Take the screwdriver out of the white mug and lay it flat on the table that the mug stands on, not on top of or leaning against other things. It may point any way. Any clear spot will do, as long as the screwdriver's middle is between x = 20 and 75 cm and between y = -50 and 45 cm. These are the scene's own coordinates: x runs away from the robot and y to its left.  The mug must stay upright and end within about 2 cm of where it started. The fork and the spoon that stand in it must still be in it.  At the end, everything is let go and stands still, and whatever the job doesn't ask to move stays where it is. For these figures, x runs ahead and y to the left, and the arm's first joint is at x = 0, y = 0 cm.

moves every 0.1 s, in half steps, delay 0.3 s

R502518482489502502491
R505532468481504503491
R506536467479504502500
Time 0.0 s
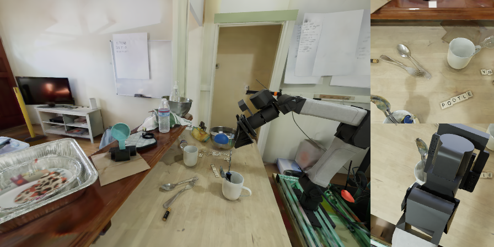C521 R556578398427566519526502596073

R507540461476504500495
R502538464474504501489
R504538463474504501500
R505534468478504500500
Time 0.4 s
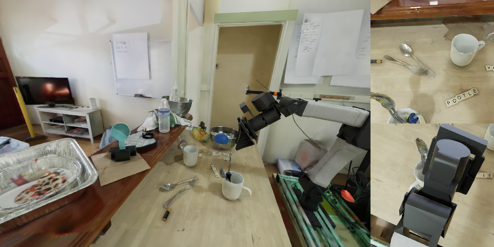C521 R557580395426565517528508596062

R504528471479504502487
R502526474481502501488
R503526476481502501500
R503526476483502500500
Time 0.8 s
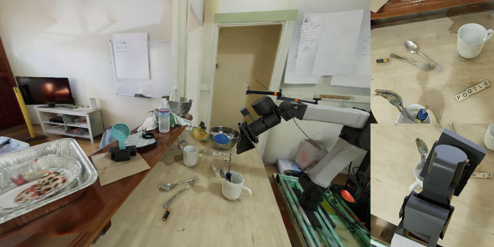C521 R558584392426566512531517594051

R506528477482502498500
R507524481484502498500
R504520485487500499500
R503518491492500498500
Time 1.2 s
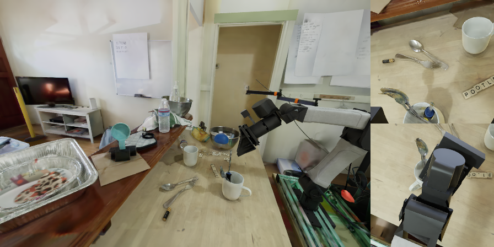C521 R558586389425566508532525592044

R504516492493500497500
R504516492
R505518494
R505516497
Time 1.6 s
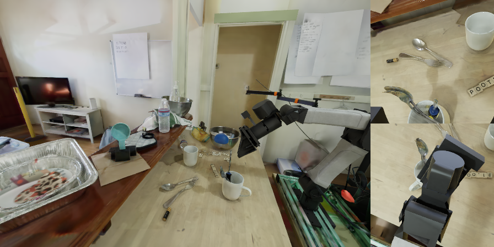C521 R558587388424565506532529590044

R503510498
hold
hold
hold
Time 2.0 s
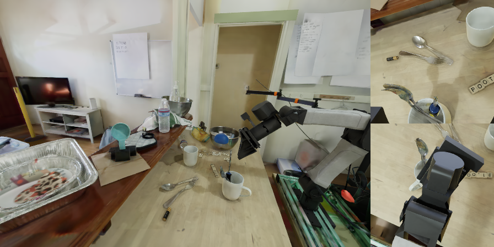C521 R559589387425566505532530590044

R484524498503502508500
R472542497506504515500
R463552499507506517500
R464528500507506517500
R457506508507508522490
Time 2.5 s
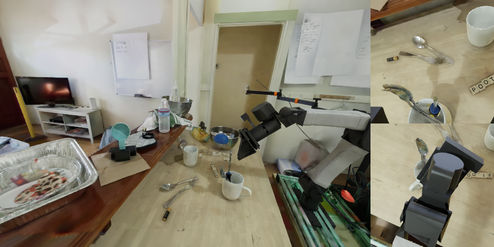C521 R558591386424565504532531590044

R456498510509508523490
R461506507509506520500
R467510505508506516505
R472506505507506514500
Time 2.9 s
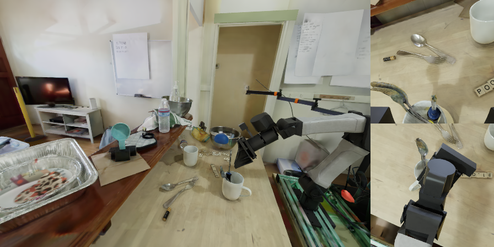C521 R555599385421561506532531590033

R473504506506506513500
R476506507505506511500
R477510506504506509500
R481512503504504507500
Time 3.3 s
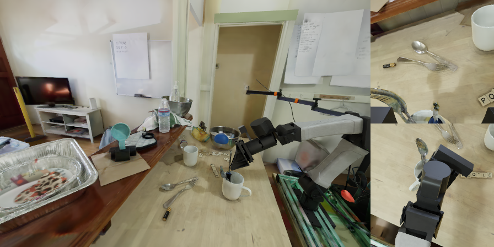C521 R552601385417556509531531590035

R485510503503504505489
R488508503504502502489
R491508504503502501474
R491508504502502499480
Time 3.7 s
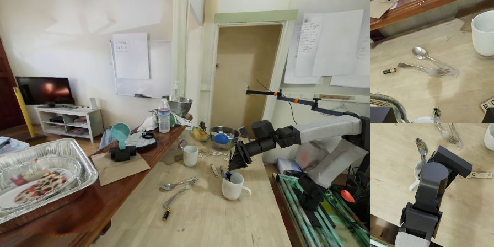C521 R550602385415552511530532590035

R493510504501502497486
R495512503
R495510503
R497510502
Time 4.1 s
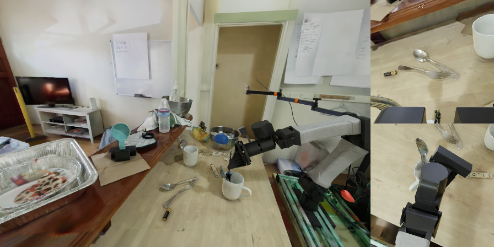C521 R549602385414550511530532590004

R500510500
R503510501
R504510499
R504510499
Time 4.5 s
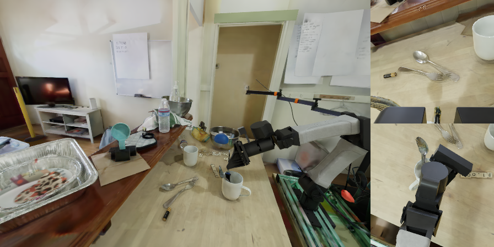C521 R548602386414549512530532590004

R504510499
R507496503
R508482504
R512452511
R515422519
R511394524
R509378528503498508496
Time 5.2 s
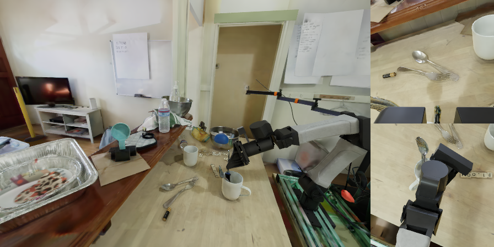C521 R548602386415551512531532590004

R511380527502496506496
R513388520501494502496
R513394513497492492496
R516396502494490485496
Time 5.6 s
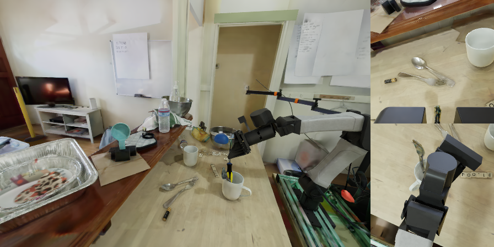C521 R549589390416552514533531589004

R517428493494490487496
R522462490496490491496
R528494488496492493496
R522496493497494495496
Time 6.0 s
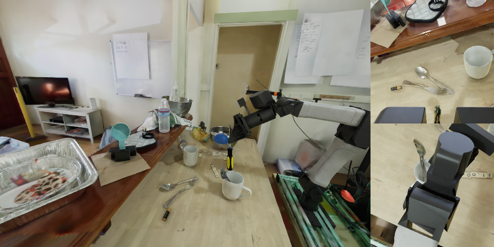C521 R547572393417554513533530589004

R511482495
R504476499500496507496
R502474499501498509496
R500474500501498509496
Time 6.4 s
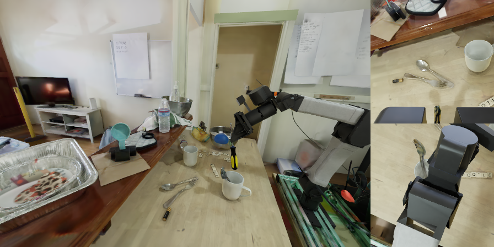C521 R550572392421560510534530589004

R499476498501498509496
R500480500503500508496
R500486500502500506496
R500490500
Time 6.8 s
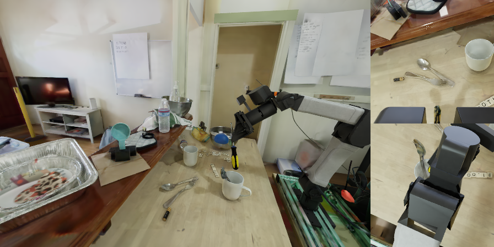C521 R550572392420560508532531589004

R498494501
R497498502
R497498502
hold
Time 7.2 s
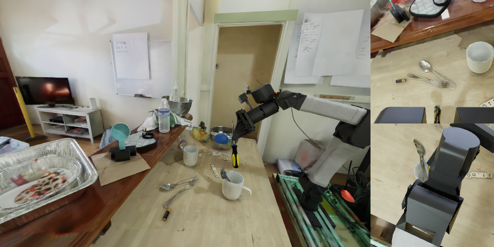C521 R551570392419558508531531590004

hold
hold
hold
hold
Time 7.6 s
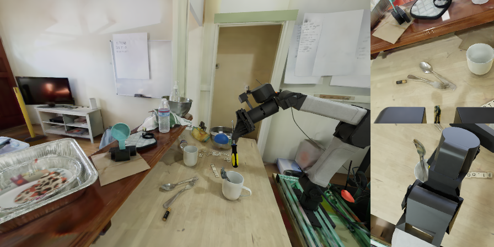C521 R551569392419558508531531590004

R494502477504494485496
R487502456508486473496
R484506434513478462496
R491526422515474451496
R507546421518474444496
R514552421521472445496
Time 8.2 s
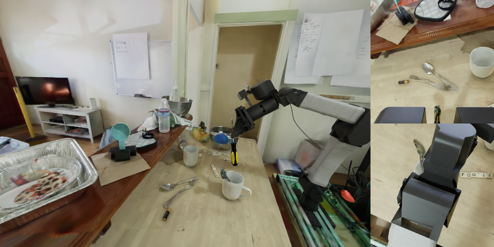C521 R548565388419559506527528592004

R523550448517482454496
R524546450517480462496
R521542445517478464496
R513536448518480469496
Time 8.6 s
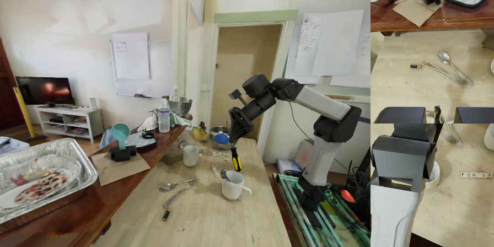C521 R543565375428569499516519597004

R506538431515474473496
R508544427515472473496
R507544425515472475496
R508552422514472474496
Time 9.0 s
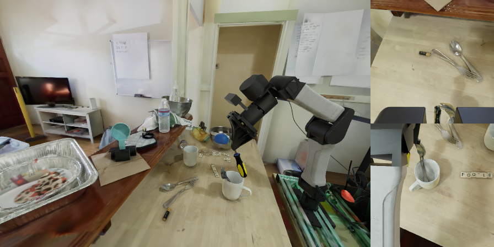C521 R542567363436577494504511599004

R510562426515474473496
R511568427514474471496
R513558452513482477496
R516566460514486474496
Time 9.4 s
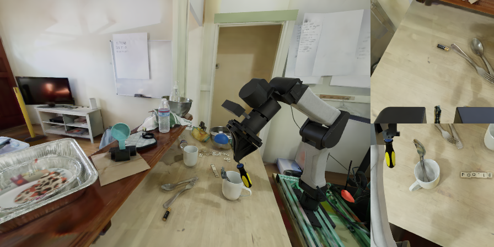C521 R541570350443581488489507599004

R520576462513488469496
R520592455515486465496
R519582463515488468496
R524586474514492467496
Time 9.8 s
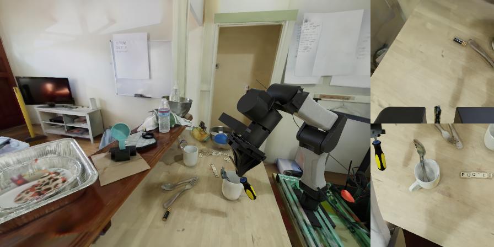C521 R541576340450585485479505598004

R530588484512496465496
R533602485515498461496
R532592486514498464496
R533602488515500461496
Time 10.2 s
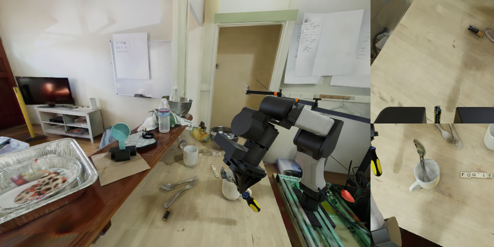C521 R541586334460591486474503596004

R538604491514502459496
R543612495514504457496
R537592494511502463496
R536594493511502463496
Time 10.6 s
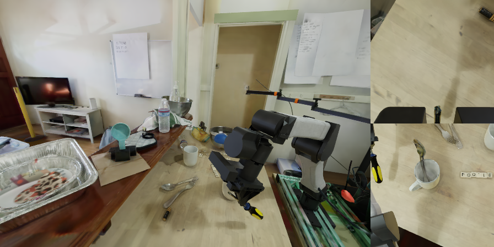C521 R543597332472595490473502596004

R533596492511502463496
R534602494513502462496
R533592495512502465496
R531584496512502468496
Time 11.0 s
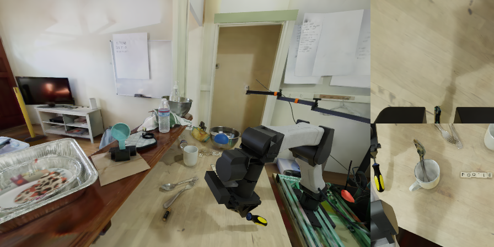C521 R546608332484599494474502597004

R527572496510502472496
R527566496509502474496
R527566496509502474496
R525562498509500474496
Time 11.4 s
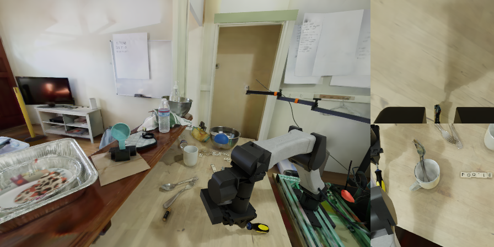C521 R547619332496600498475501597004

R523554499509500477496
R523548499508500480496
R522540500507500481496
R522538500508500483496
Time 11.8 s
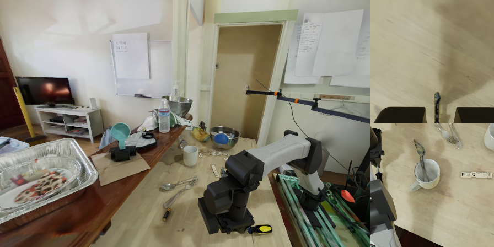C521 R548626331503600499476501597004

R522538500508500483496
R522534500506500484496
R520528501507500486496
R520524501505500487496
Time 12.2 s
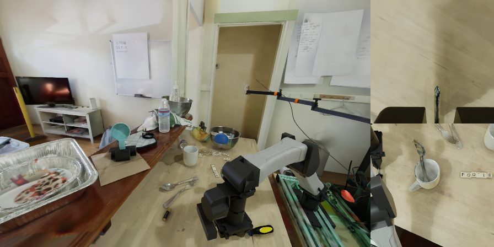C521 R548629331506600500476502597004

R520524501505500487496
R520524501505500487540
R520524501507500488540
R518522502507500488534
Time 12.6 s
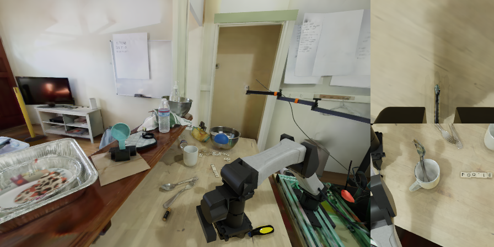C521 R549630331507600500476502597004

R514514500504500492512
R511506502504500495500
R510504500
R508504502
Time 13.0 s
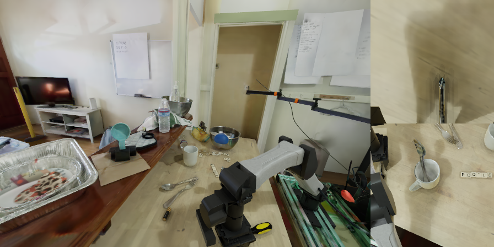C521 R549633331510600501476501597046

R508504502
R508504502
R508504502
R510462493500496510500
R512420485494492523500
R520390469489484537500
R519362456483480550500
R517360450479476558500
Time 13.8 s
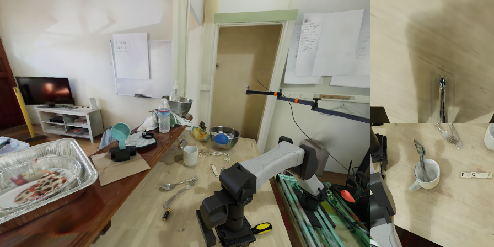C521 R550633331510599502476501597043

R514376449478474556500
R521402452480472552500
R523416453480470550500
R510440469485478539500
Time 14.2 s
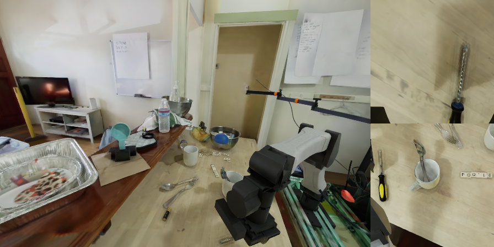C521 R557618325497600497467502594043

R493454483489488529500
R476468497492496520500
R476480504496500515500
R481480508496500512500
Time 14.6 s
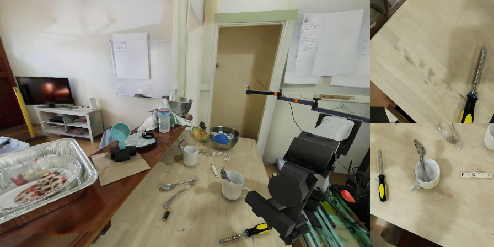C521 R565606316479597486452502588043

R484482508498500511500
R487482509498500511500
R492482506498500508500
R497484502
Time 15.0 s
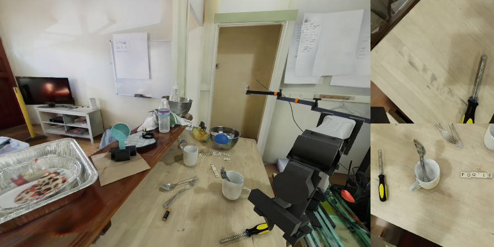C521 R564605315476596484451502587043

R500490500
hold
hold
hold
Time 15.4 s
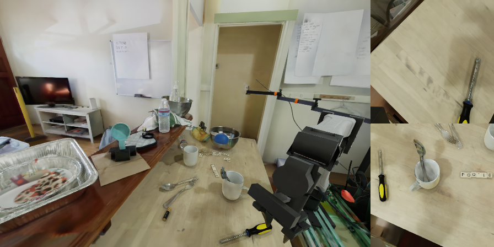C521 R562603316472595484451501587043

hold
hold
hold
hold
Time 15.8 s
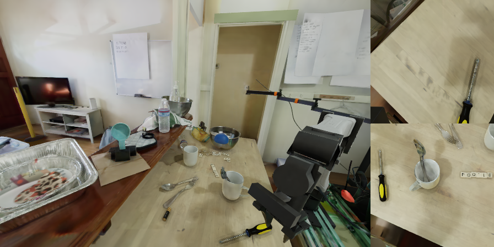C521 R562603316472594484451500587043

hold
hold
hold
hold
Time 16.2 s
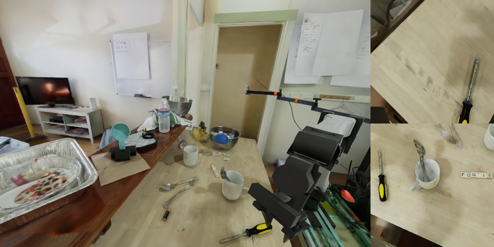C521 R562603316472594484451500587043

hold
hold
hold
hold
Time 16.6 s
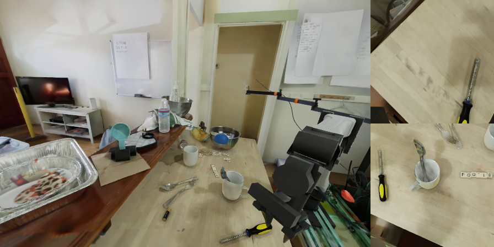C521 R562603316472594484451500587043

done
